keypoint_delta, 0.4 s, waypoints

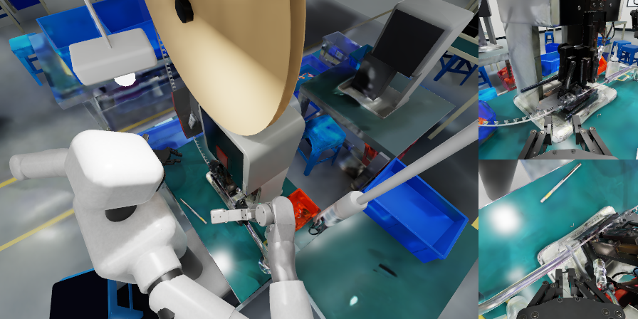R -12 822 292, -41 86 32, -12 -40 91, 8. L -274 870 566, 99 8 -10, -10 -1 -100, 26. Camera 1049, 0 84 54, 100 0 0

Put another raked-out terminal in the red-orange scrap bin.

R526480485501492520504497505 L500500500500500504499500496
